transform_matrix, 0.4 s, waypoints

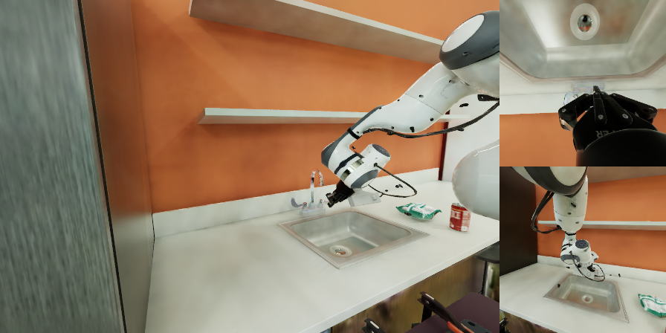R 640 -209 203, 66 -1 -75, 2 100 1, 0. Camera -49 456 513, 92 -37 -13, -38 -93 -4
matrix: -0.751 0.022 0.660 0.640 0.021 1.000 -0.009 -0.209 -0.660 0.007 -0.751 0.203; gripper: 0.000

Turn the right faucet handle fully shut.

matrix: -0.746 -0.006 0.666 0.671 0.000 1.000 0.008 -0.249 -0.666 0.006 -0.746 0.206
